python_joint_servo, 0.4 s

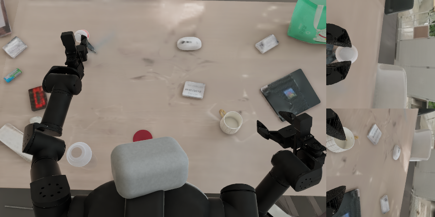R joints 4 -8 -46 -128 31 47 92, 383 -442 200, 75 32 -58, 39 -92 0, 92. L joints -47 28 -32 -56 49 20 20, 766 364 147, 89 16 -42, 18 -98 0, 28. Camera 11 -37 1274, 34 0 -94, 2 -100 0
right.servo_j([0.065, -0.137, -0.798, -2.239, 0.539, 0.815, 1.603])
right.gripper.move(0.092)
left.servo_j([-0.816, 0.489, -0.563, -0.970, 0.864, 0.353, 0.344])
left.gripper.move(0.028)

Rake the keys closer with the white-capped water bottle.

left.servo_j([-0.762, 0.516, -0.556, -1.060, 0.885, 0.363, 0.384])
left.gripper.move(0.000)
